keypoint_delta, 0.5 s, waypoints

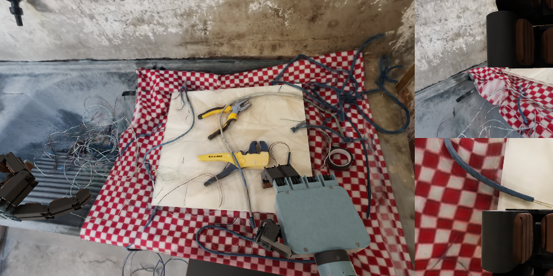R 57 473 52, -19 97 -17, -31 -23 -92, 79, tips -76 -63 116, -94 -151 119, -73 -169 115, -14 -81 61, 5 -92 53. L -421 399 138, 12 35 93, 99 2 -14, 147, tips -81 47 121, -118 210 87, -92 222 82, -12 82 61, 8 92 52. Camera 604, -14 90 42, 99 16 0

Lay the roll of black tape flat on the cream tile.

R501457503501500504499498495t500500500i500501500m500499500r500500500 L500500500m500500500r500500500l500500500
